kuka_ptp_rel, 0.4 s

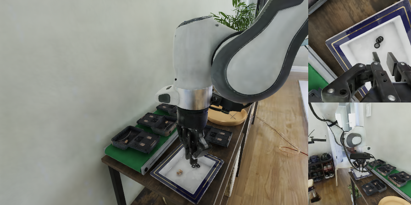R joints 2 22 10 -129 -8 151 -38, 523 121 47, -1 1 -100, -82 57 1, 20. Camera 380 463 390, 55 -73 -42, -82 -57 -7

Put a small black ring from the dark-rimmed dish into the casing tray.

PTP_REL {A1 -0.04, A2 -0.02, A3 0.03, A4 0.03, A5 0.00, A6 -0.06, A7 0.00}
